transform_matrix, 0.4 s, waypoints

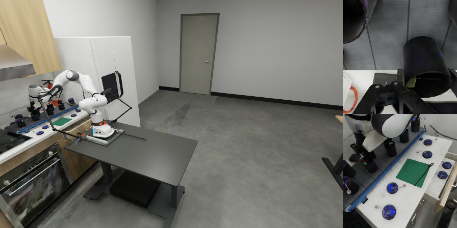R 728 153 293, 43 1 -90, -1 100 0, 62. Camera -1264 1089 1081, 33 -83 -45, -93 -37 0
matrix: -0.903 -0.009 0.430 0.728 -0.007 1.000 0.008 0.153 -0.430 0.004 -0.903 0.293; gripper: 0.062

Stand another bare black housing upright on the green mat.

matrix: -0.903 -0.019 0.429 0.720 -0.006 0.999 0.033 0.146 -0.429 0.027 -0.903 0.317; gripper: 0.023
